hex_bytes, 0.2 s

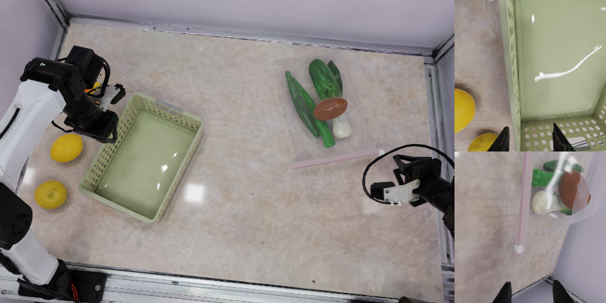R 418 789 232, -25 69 68, -24 -73 64, 36. L -279 790 305, 11 99 -8, 91 -13 -38, 38. Camera 920, 1 95 32, 100 -1 0

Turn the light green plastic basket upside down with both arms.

7FC7FC8038008008009F18017C782B8117E3811975
